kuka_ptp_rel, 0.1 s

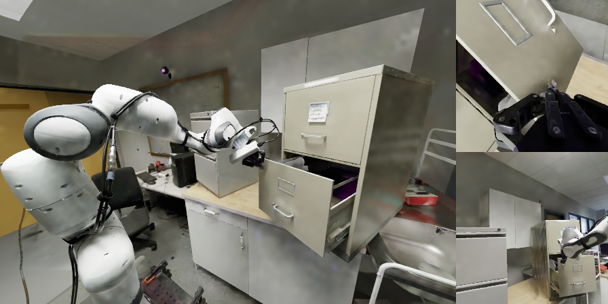R joints -10 -12 -11 -124 -24 145 -23, 571 -255 385, 46 -38 -80, -17 85 -50, 0. Camera -86 -495 639, 81 54 -24, 54 -84 -5

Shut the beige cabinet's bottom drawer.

PTP_REL {A1 -0.05, A2 1.84, A3 -0.28, A4 1.58, A5 0.54, A6 1.12, A7 -0.97}
